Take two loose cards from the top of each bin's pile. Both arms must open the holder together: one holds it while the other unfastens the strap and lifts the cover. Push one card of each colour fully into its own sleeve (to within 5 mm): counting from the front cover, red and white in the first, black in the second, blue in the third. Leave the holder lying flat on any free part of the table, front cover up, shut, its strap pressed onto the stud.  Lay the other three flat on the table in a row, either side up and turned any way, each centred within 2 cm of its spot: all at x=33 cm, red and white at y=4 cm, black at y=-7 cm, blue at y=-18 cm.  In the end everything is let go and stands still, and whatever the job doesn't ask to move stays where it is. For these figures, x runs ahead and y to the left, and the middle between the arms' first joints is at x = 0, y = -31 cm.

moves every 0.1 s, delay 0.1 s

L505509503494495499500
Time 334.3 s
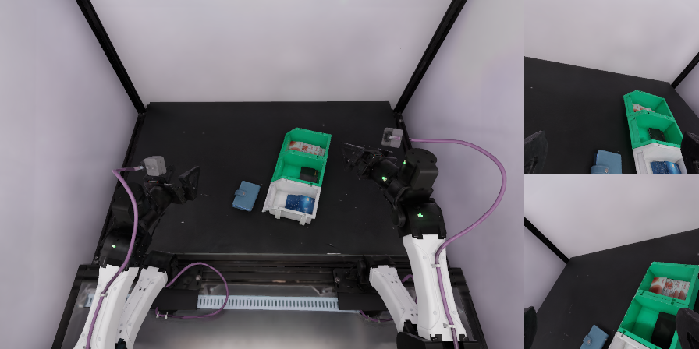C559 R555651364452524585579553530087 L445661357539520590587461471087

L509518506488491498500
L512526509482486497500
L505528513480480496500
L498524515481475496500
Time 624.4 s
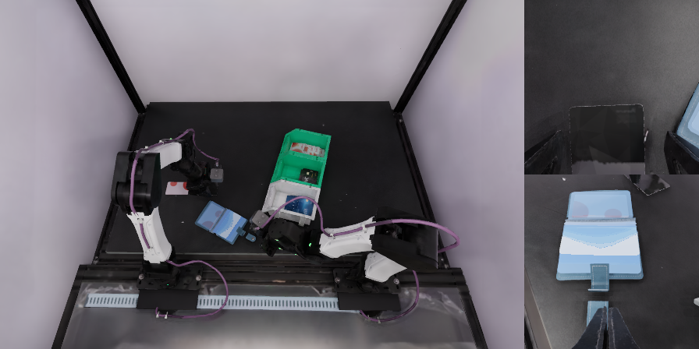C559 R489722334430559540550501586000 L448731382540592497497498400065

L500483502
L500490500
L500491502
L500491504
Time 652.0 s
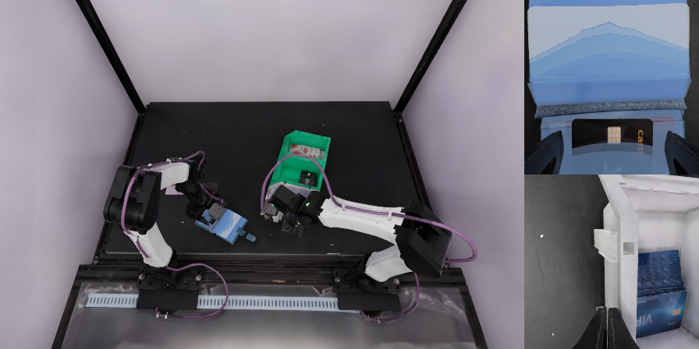C559 R518720344486595529528476593000 L453735352533592478446499416066

R500500510 L500493501
R501499512 L495488505503501504500
R502499515503499500500 L490484510506501507500
R501498513504499500500 L483482516511501512500
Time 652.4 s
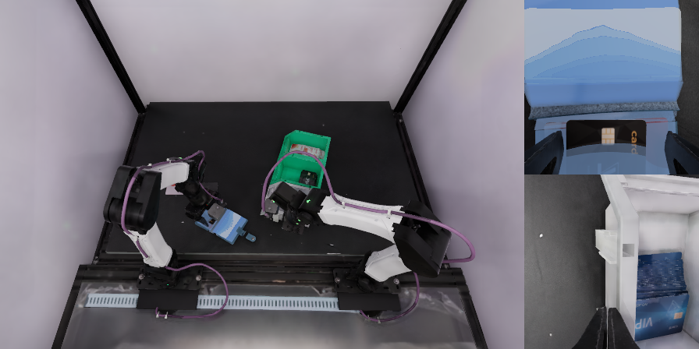C559 R518720345486595526527479594000 L452734351532592476446496416066

R501498511504499500500 L479482519513501514500
R500498509504499500500 L477484519513501515500
R499498509504500500500 L482488516510501512500
R500498509504500500500 L484490514509500511500
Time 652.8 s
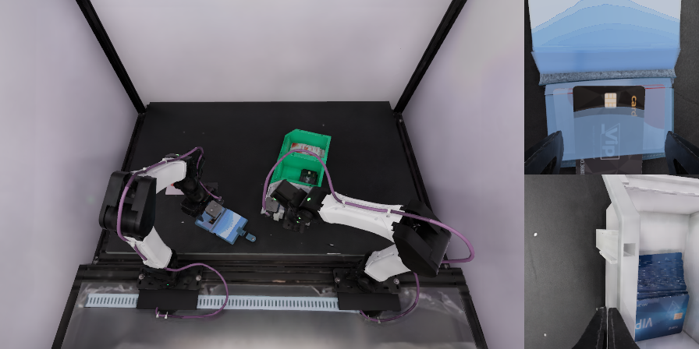C559 R519720345485595526526478594000 L447731355521596484446498416066

R500498509504501500500 L485490513509500510500
R500498508504501500500 L486489514510500509500
R500498507503501500500 L487488514510501509500
R500499505 L488489515510501508500
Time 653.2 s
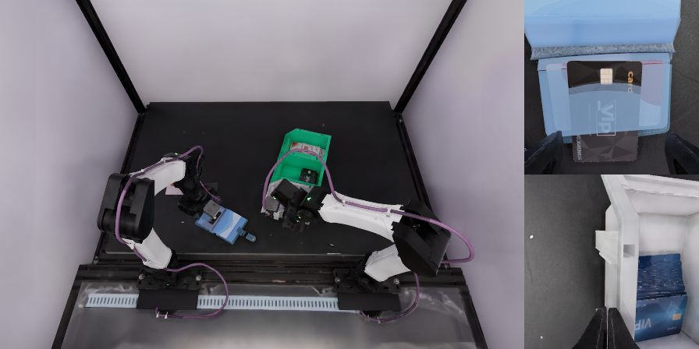C559 R518720347485595527526477594000 L444730356514598488446497416066

R501499503 L488489515509501508500
R501499502 L489489515509501508500
L492489514509501506500
L494490512508500504500
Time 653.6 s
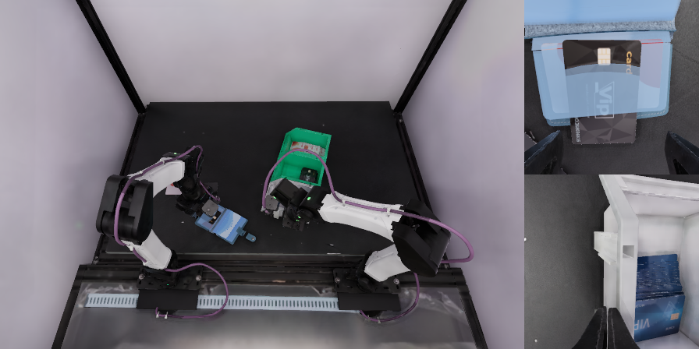C559 R518720348485595529527476593000 L441730357508599491446496416066

L496490511507500503500
L498492510506500502500
L498492510506500502500
L498492510506501502500
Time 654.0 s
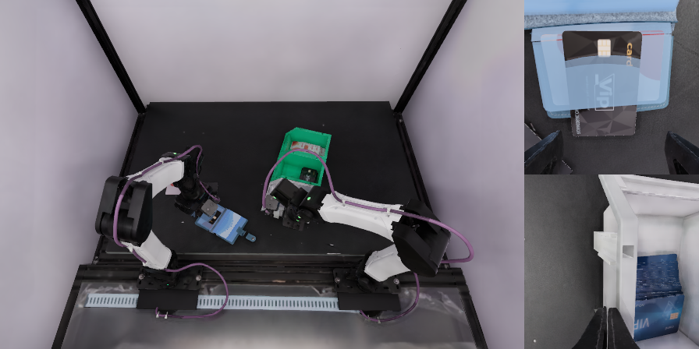C559 R518720348485594529527475593000 L441729358507599492446497416066

L499492509506501501500
L500494508504501501500
L500498505
L500500503
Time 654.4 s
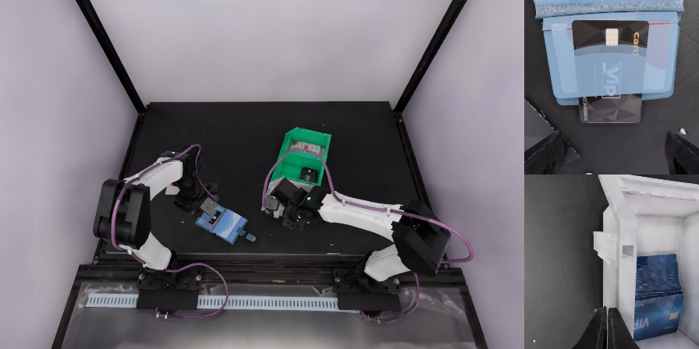C559 R518720348485594529527475593000 L440727360505600497446500416066

L500502501
L501502500
L501502500
L501502500
L500502500
L500502500
L500502500
L501502500
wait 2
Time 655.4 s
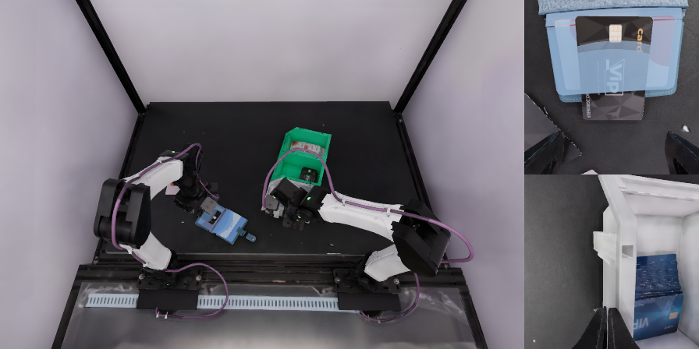C559 R518720348485594529527475593000 L440727360505600497446500416066

hold
hold
R498500491 L500507500
R496499483 L500515500
R494496474 L500521499
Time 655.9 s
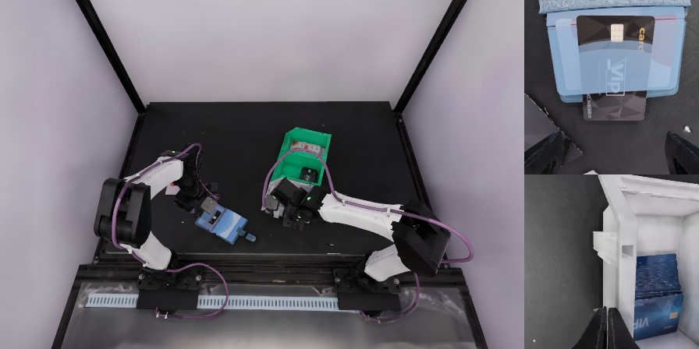C559 R518720348486594530527474593000 L440728361505600498446501416066

R492493466 L499526496499501500500
R488488464499501505500 L499524494
R486485466499503508500 L499520495
R481490478500504515500 L499516496
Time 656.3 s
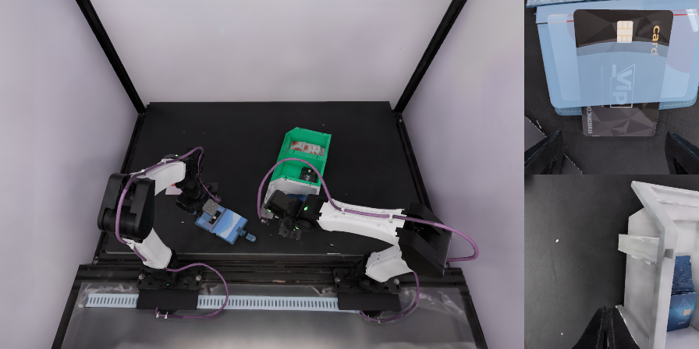C559 R514717338484594531525474593000 L440734362505600497446501416066

R476496488500505520500 L498514495
R473503496500506524500 L498512493499502500485
R469508496500505527500 L498509492499502500485
R465508495500504529500 L498507492498502500490
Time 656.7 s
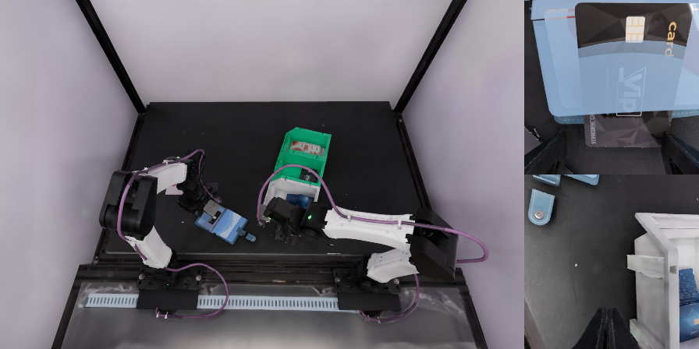C559 R509717338472589535535476591000 L441736362506600499446502416052

R460503496500503532500 L498506492
R457499496501502534500 L498505492
R455497497501502535500 L498505492
R464496495500500527500 L498504492
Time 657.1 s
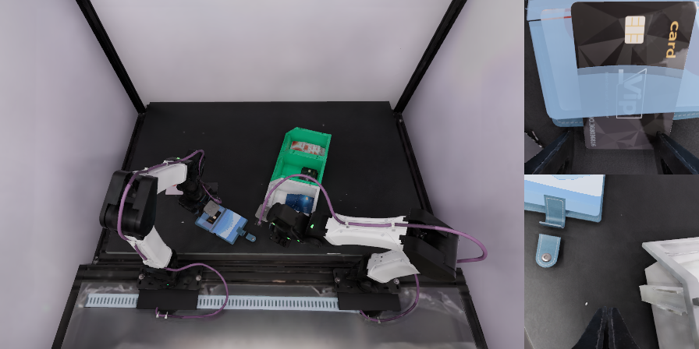C559 R502720338453579539545483588000 L440737362506600498445502416051

R466497494500500525500 L499503493
R470498494499499523500 L499502496
R473502493499499522500 L499502496
R480502492499499516500 L499502496
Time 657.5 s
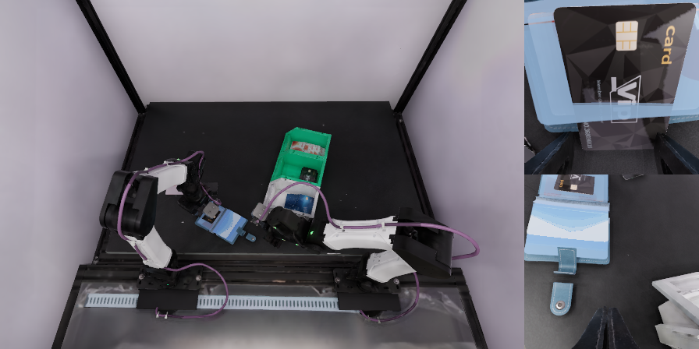C559 R495720340441568543550489586000 L440737361505600498444501417051

R481499492499498515500 L499501496
R482497491499498515500 L500501496
R484501492499498514500 L499501496
R486504491499498513500 L499501496
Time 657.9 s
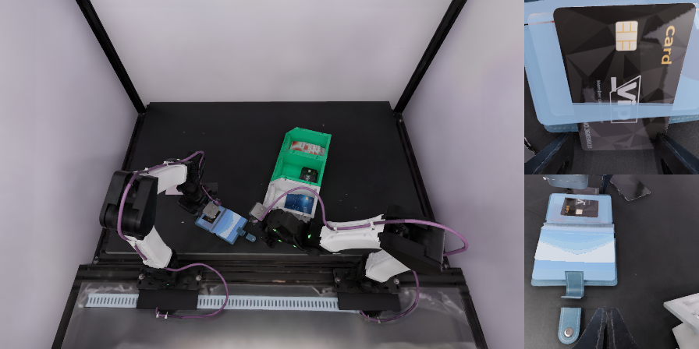C559 R490719340434561544552494585000 L440737361505600498444501417051

R486503491499498513500 L499501496
R486500491500498513500 L499501496
R490499491499498511500 L499501496
R493499491499498508500 L499501496
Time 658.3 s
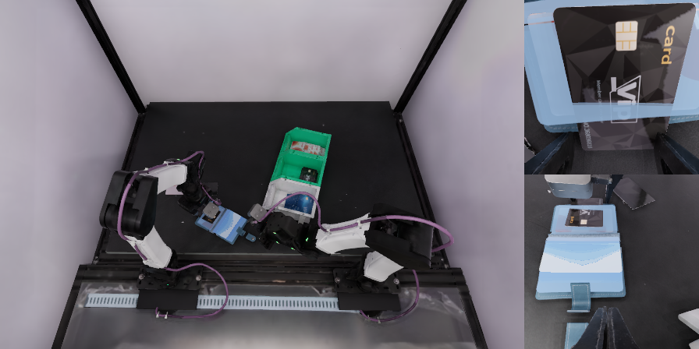C559 R487721340430555545552498585000 L440737361505600498444501417051

R496499492499498506500 L499501497
R498501491499497504500 L499501496
R499503491499497503500 L499501496
R500504490499497502500 L499501496
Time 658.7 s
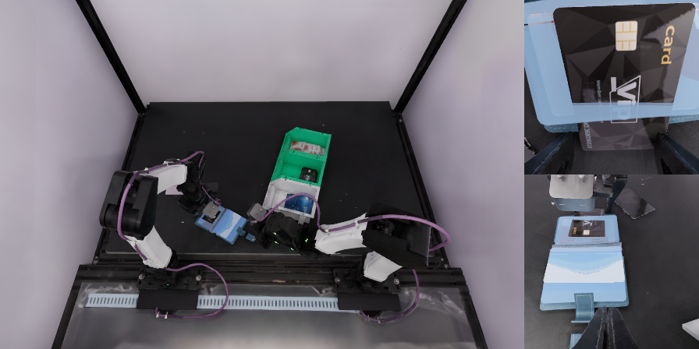C559 R486719340428553545553499585000 L440737361505600498444501417051

R500504491499497502500 L499501496
R499502493499498502500 L499501496
R498500497 L499501496
R498499498 L499501496
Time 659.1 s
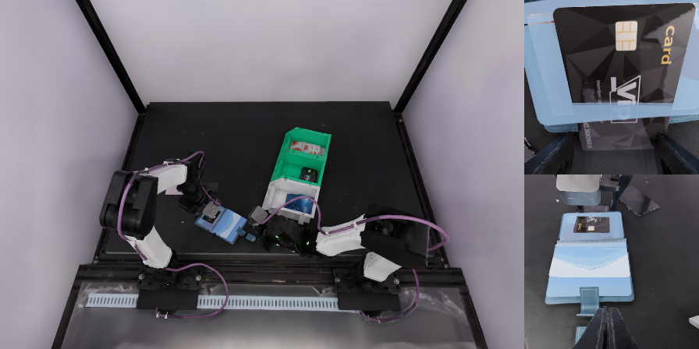C559 R486720338427552544552500585000 L440737361505600498444501417051

L499501496
L499501496
L499501496
L499501496
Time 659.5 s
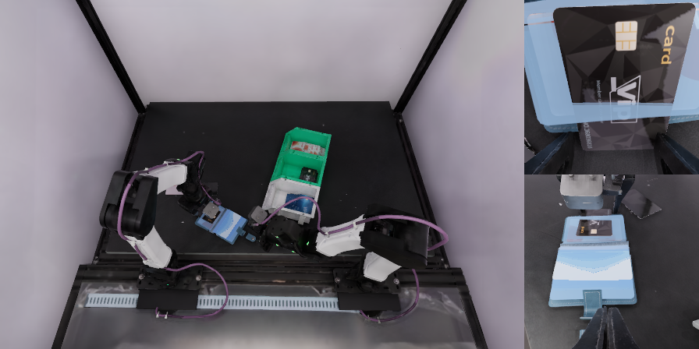C559 R486720338426551544551501586000 L440737361505600498444501417051

L499498497
L499494496
L499490496
L500486496
L500480496499499500515
L501475499501499500515
L502476504502499499510
L502479507503499499500
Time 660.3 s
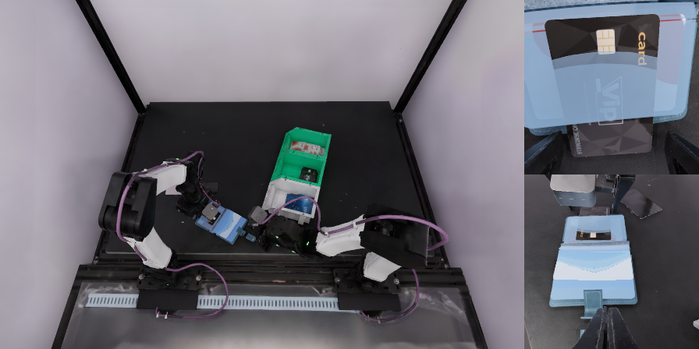C559 R486720338426551544551501586000 L440735359505600494444498417066

L502484507503499499500
L502487506
L502487506503499499500
L503487507503499499500
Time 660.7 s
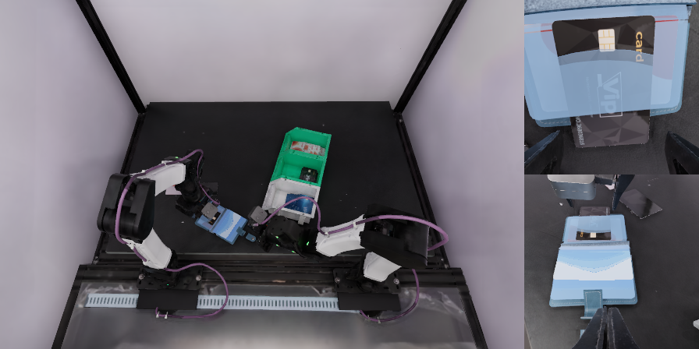C559 R486720338426551544551501586000 L440734359505600494444498417066

L502488507503499499500
L502492505
L501497501
hold
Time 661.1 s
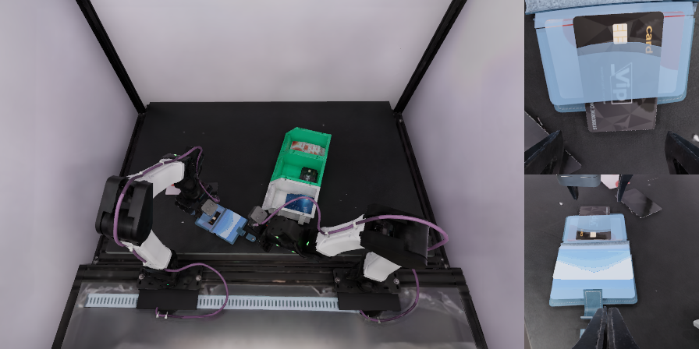C559 R486720338426551544551501586000 L440731360505600497444501417066

hold
hold
hold
L499506499500497500500
L498510498500496500500
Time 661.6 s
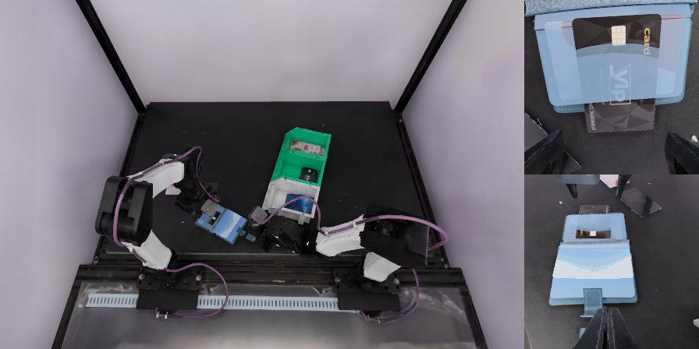C559 R486720338426552544551501586000 L440731360506600497445500417066

L497513497500495500500
L496516496500496500500
L496516497500497500500
L496515499
